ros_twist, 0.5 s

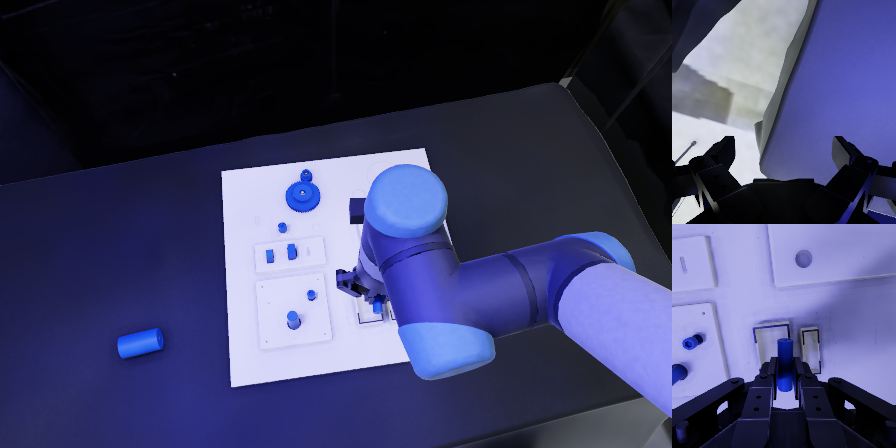R 339 -117 70, 0 0 -100, -23 -97 0, 14. L 277 571 152, 0 0 -100, 30 -95 0, 85. Camera 146 8 748, 43 -12 -90, -26 -97 1

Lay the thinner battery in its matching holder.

right_twist: {linear: {x: -0.008, y: -0.032, z: -0.022}, angular: {x: 0.00, y: 0.01, z: 0.12}}
right_gripper: {position: 0.000}
left_twist: {linear: {x: 0.000, y: 0.000, z: 0.000}, angular: {x: 0.00, y: 0.00, z: 0.00}}
left_gripper: {position: 0.085}
